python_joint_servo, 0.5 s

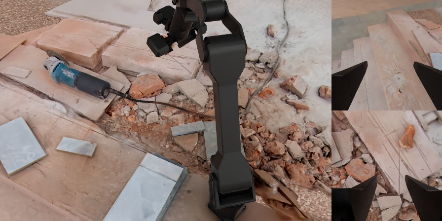R joints -31 126 106 -51 -6 -25, 441 -546 72, 34 -7 -94, -10 -99 4, 52. L joints 1 70 75 -43 -1 0, 357 311 283, 78 2 -62, 2 -100 -1, 86. Camera -123 -7 696, 48 -43 -77, -67 -74 0
right.servo_j([-0.544, 2.191, 1.846, -0.888, -0.113, -0.432])
right.gripper.move(0.052)
left.servo_j([0.010, 1.222, 1.306, -0.756, -0.015, 0.001])
left.gripper.move(0.086)

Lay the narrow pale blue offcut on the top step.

right.servo_j([-0.520, 1.945, 1.521, -1.043, -0.071, -1.159])
right.gripper.move(0.048)
